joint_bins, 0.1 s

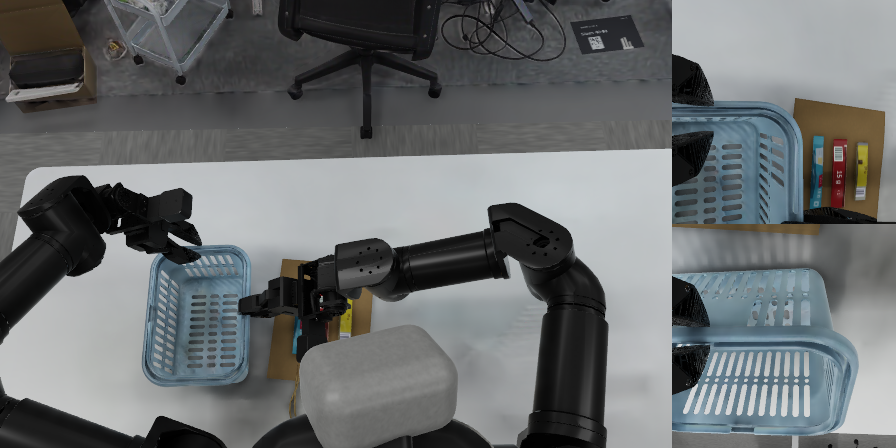R joints 91 -165 -68 -105 12 2 24, 318 221 144, -1 71 -70, -1 70 71, 14. L joints 46 114 28 -98 44 7 -56, 439 319 177, 1 -43 -90, -100 -1 0, 21. Camera 23 32 1295, 38 1 -92, -2 -100 -1

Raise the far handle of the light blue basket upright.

128 128 128 128 128 128 128 0 129 129 128 128 128 128 128 54
